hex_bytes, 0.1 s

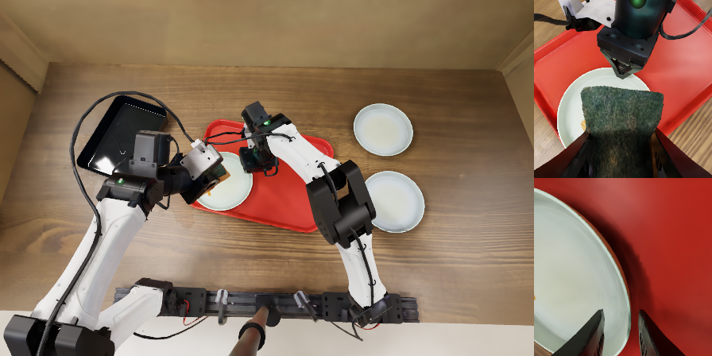R -58 835 319, -34 94 -6, 90 35 26, 25. L -145 692 249, 49 78 38, 63 -1 -78, 40. Camera 874, -1 94 33, 100 1 0

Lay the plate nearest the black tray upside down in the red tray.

8007FF80A7FF7F5800B98800800800800800800FFF
